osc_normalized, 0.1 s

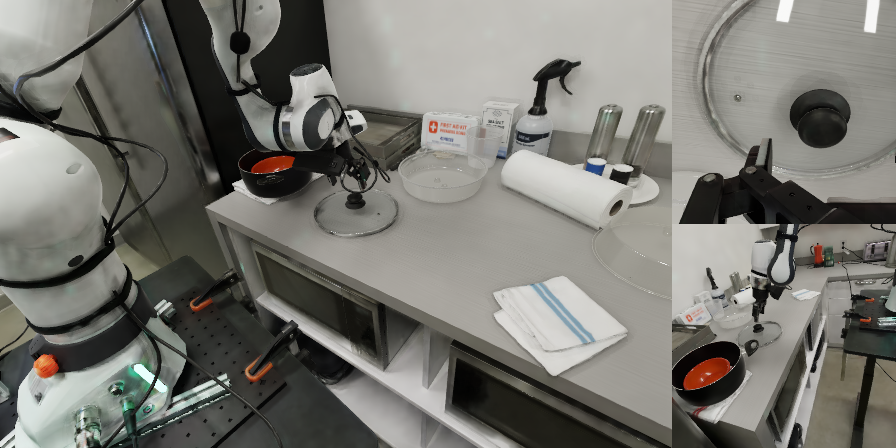R 612 156 98, 29 7 -95, -24 97 -1, 84. Camera 36 -470 562, 52 64 -56, 71 -69 -12

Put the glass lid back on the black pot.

[-0.002, 0.000, -0.002, 0.000, 0.000, 0.000, -0.99]
